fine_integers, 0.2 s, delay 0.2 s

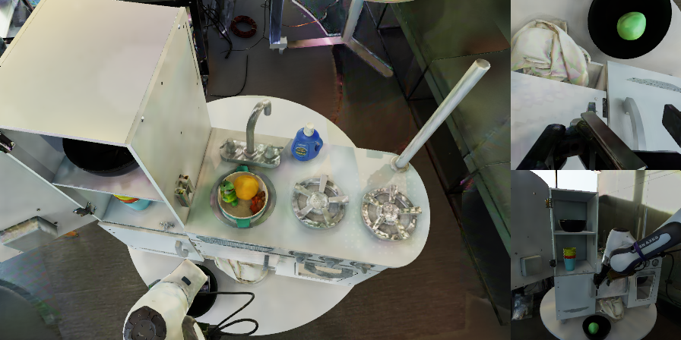R 606 169 318, 37 2 -93, -7 100 -1, 69. Camera 479 -10 1210, 45 0 -89, 0 -100 0
60556,16899,31764,-941,27584,86,6851

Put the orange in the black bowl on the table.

60200,13806,44139,1872,27335,-508,6795
